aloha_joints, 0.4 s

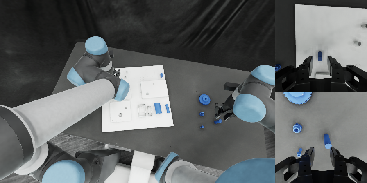R joints -211 -89 129 -118 -100 -29, 353 -353 94, -26 -3 -96, -2 -100 4, 31. L joints -198 -80 127 -138 -90 -37, 460 239 62, 0 0 -100, 32 -95 0, 29. Camera 143 26 758, 37 7 -93, 18 -98 0
[-3.464, -1.389, 2.223, -2.407, -1.572, -0.643, 0.34, -3.686, -1.548, 2.251, -2.064, -1.738, -0.498, 0.36]

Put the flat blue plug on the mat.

[-3.464, -1.377, 2.233, -2.428, -1.572, -0.641, 0.34, -3.686, -1.548, 2.251, -2.064, -1.738, -0.498, 0.36]
